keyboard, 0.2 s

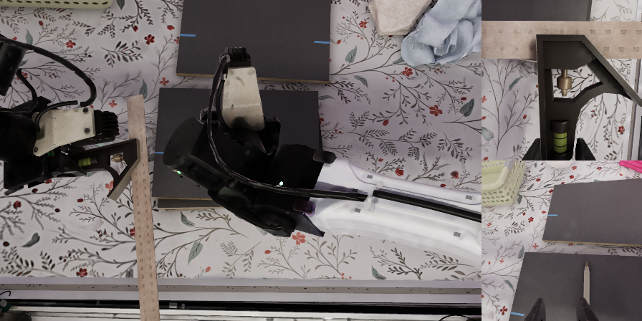R -31 738 296, -21 63 75, 97 20 10, 28. L -221 745 233, 46 89 1, 12 -5 -99, 26. Camera 875, -1 95 30, 100 1 0

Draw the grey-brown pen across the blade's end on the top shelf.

R> a2 f13 e2 l3 x1 L> a8 f5 s4 i2 e2 j4 x26
